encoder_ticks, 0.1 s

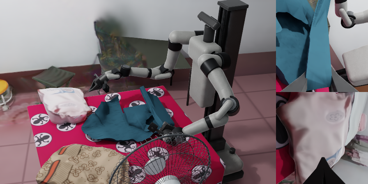R joints 0 11 6 -109 -77 -6 -49, 629 -244 141, 84 5 -53, 53 3 85, 0. L joints -12 66 -32 -101 52 34 -86, 301 156 85, -28 -95 -14, -49 2 87, 21. Camera 928 1435 1275, -28 -78 -56, -94 34 0
2045,2173,2121,813,1173,1981,1493,0,1915,2802,1687,898,2643,2436,1074,21

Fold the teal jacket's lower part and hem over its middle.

2045,2173,2121,813,1173,1981,1493,0,1899,2771,1681,925,2632,2485,1056,0
